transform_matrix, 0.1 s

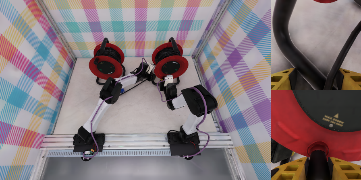R 409 -222 88, 97 4 -26, 4 -100 2, 27. L 515 -141 20, 49 -63 -60, -69 -70 17, 50. Camera -124 -1 858, 50 0 -86, -1 -100 -1
right matrix: 0.258 0.044 0.965 0.409 0.035 -0.999 0.036 -0.222 0.966 0.024 -0.259 0.088; gripper: 0.027
left matrix: 0.529 -0.692 0.492 0.515 -0.331 -0.702 -0.630 -0.141 0.781 0.170 -0.600 0.020; gripper: 0.050

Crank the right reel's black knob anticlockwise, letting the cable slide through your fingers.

right matrix: 0.298 0.030 0.954 0.405 0.030 -0.999 0.022 -0.260 0.954 0.022 -0.299 0.068; gripper: 0.013
left matrix: 0.570 -0.688 0.450 0.505 -0.380 -0.706 -0.597 -0.132 0.728 0.170 -0.664 -0.006
